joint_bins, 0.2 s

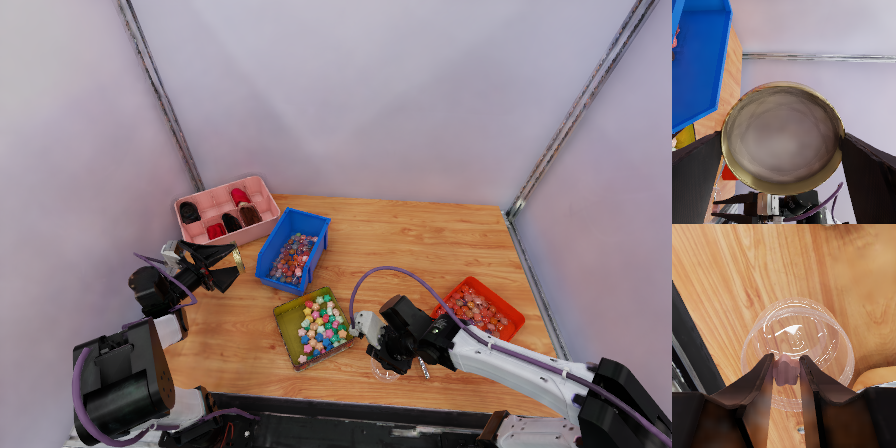R joints 49 78 43 -30 -12 -21, 165 -86 62, 12 44 -89, 96 -30 -2, 21. L joints 29 81 24 56 62 -90, 332 301 213, 85 -53 -1, 2 1 100, 85. Camera -92 31 849, 66 3 -75, 7 -100 2

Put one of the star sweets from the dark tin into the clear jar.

128 131 125 129 128 129 0 128 128 128 128 128 128 201
